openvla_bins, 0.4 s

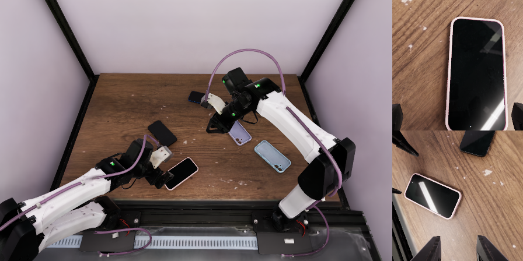R 51 -10 751, -56 42 71, 44 -57 69, 26. L -122 145 822, 50 14 85, 65 59 -48, 85. Camera 845, 1 -54 -84

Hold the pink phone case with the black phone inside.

128 128 128 128 128 129 75 134 136 123 140 133 133 255
